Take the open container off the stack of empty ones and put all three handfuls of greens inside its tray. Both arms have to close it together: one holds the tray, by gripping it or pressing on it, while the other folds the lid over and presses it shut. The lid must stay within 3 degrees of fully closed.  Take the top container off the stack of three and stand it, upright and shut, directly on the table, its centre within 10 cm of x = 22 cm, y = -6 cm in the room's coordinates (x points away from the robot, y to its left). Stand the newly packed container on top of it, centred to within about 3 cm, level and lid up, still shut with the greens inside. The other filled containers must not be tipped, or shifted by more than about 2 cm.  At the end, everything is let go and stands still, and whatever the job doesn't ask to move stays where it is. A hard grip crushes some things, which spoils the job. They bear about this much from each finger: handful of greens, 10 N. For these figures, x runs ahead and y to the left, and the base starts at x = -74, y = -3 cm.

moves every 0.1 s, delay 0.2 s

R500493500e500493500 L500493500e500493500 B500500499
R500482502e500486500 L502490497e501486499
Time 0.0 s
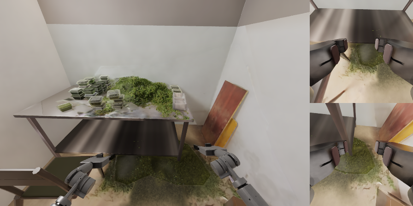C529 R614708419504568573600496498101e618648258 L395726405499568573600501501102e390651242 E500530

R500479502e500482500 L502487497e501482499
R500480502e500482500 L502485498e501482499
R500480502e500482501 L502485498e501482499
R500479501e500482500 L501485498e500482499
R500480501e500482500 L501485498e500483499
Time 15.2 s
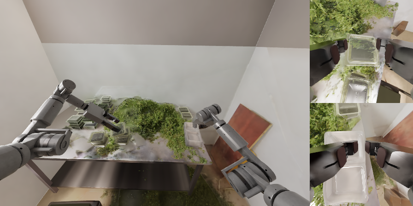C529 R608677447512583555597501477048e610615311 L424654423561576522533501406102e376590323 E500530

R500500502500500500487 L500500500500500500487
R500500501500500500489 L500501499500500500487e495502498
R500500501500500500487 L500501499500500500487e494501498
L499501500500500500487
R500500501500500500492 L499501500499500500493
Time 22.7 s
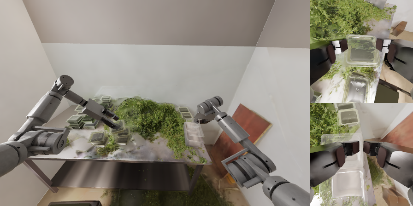C529 R610664450513582555597500477017e611607316 L426646422561576522532501405085e375589323 E500530

L556504493500496500490
L564507492500492500490
L567514489500489500490
L565518490501486500490
L565523489501482499490
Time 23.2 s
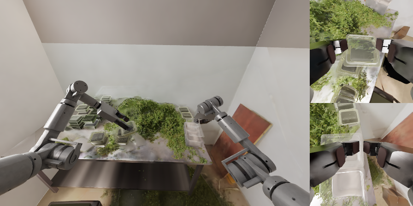C529 R610664450513582555597500477017e611607316 L452648420558577527542501409085e389604319 E500530

L565526488500479499490e541544465
L562531487499477500490e536536465
L562529488500477500490
L563528487500478500490
L564529487500478500490e545506477
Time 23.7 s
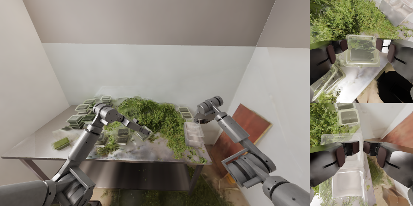C529 R610664450513582555597500477017e611607316 L484661417542576549575501434085e412625304 E500530

L563528487499479499490e528493496
L555527491500480501490
L538525494500486502490
L525521498501492502490e507479518
L510521500501496501490
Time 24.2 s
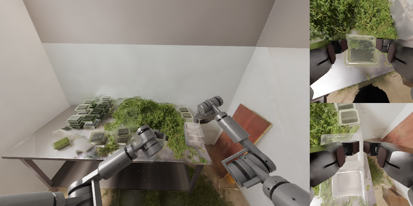C529 R610664450513582555597500477017e611607316 L515676411520576561595499470084e431625297 E500530

L501521500
L499516500
L499512500
L499505500500500500514
Re504497501 L500501500500500500510
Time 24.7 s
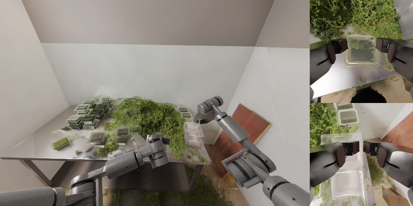C529 R610664450513582555597500477017e611607316 L519686411516576563597501475084e433622301 E500530

Re504497501 L500499500500500500525
L500498500500500500515
L500496500500500500505
L500495500
R493500497 L499489500
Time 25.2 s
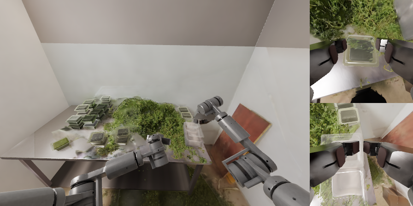C529 R609665449513583555597500477017e612607316 L519686411516576563597501475101e432622301 E500530

R487500494 L499484500
R475500489 L496483498504504497500
R463501484 L493485496507507495500e468528487
R452500480 L486494491510511493500e446543473
R444500478 L480505488512514491500
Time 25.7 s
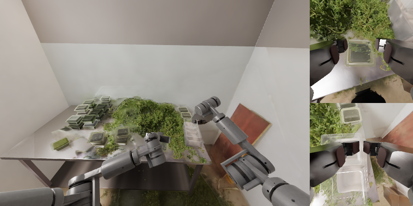C529 R602664446513582555597500476017e609609315 L519678411521573566596499471101e426625299 E500530

R440501476499497500500 L475507485514516488500
R440502476499495500500 L471509485516517488500e412534441
R440502475499492500500 L470510484517518489500e419521440
R440503475499489500500 L470512483515517488500
R443503476499485500500 L470510484515517489500
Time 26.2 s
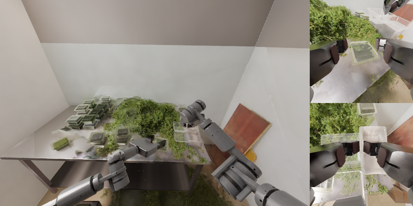C529 R573664434511583555598500481017e597613312 L511676404555545570581492442101e388644279 E500530

R442505475498481500500 L471509487516518489500
R446505477497477500500e507502499 L476509488515516490500
R447505477497474500500e515498503 L476507492513513491500
R459505481498478499500 L483508497508508494500
R468504486498481499500 L490503500505505497500
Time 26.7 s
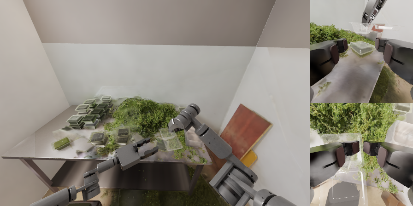C529 R542667421491585552599500517017e593616309 L498679396582511556556498417101e365643268 E500530

R477502490499486500500e517491508 L496501500502503498500
R486501494499492500500e520489509
R497502497499496499500
hold
hold
